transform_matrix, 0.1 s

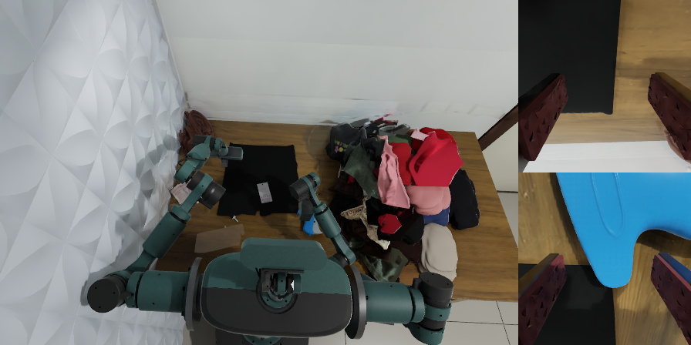R 395 -137 41, 1 0 -100, -100 3 -1, 50. L 632 202 58, 40 -1 -92, 5 100 1, 47. Camera -96 45 1233, 49 1 -87, 4 -100 2
right matrix: -0.028 -1.000 0.005 0.395 -1.000 0.028 -0.002 -0.137 0.002 -0.006 -1.000 0.041; gripper: 0.050
left matrix: -0.915 0.054 0.399 0.632 0.052 0.999 -0.015 0.202 -0.399 0.007 -0.917 0.058; gripper: 0.047

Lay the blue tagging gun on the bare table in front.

right matrix: -0.032 -0.999 0.004 0.395 -0.999 0.032 -0.003 -0.137 0.003 -0.004 -1.000 0.029
left gripper: 0.045
